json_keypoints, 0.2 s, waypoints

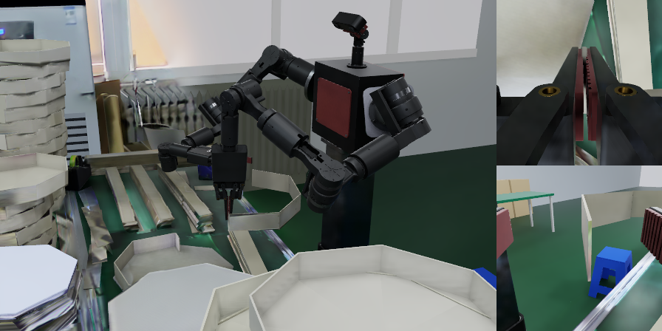R 322 -51 253, -61 79 0, 79 61 -1, 84. L 488 274 234, -4 -21 -98, -96 27 -1, 2. Camera 938 1678 920, -32 -88 -34, -94 34 0
{"right": {"points": [395.2, -146.2, 252.9, 280.9, -82.9, 253.8, 362.9, -19.5, 252.9]}, "left": {"points": [492.9, 298.1, 351.1, 477.2, 276.5, 233.6, 498.3, 270.6, 233.9]}}

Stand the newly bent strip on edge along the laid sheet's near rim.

{"right": {"points": [394.6, -160.8, 261.5, 281.3, -95.2, 261.2, 366.0, -33.0, 260.5]}, "left": {"points": [493.2, 298.3, 352.3, 478.2, 276.2, 234.9, 497.4, 270.8, 235.1]}}
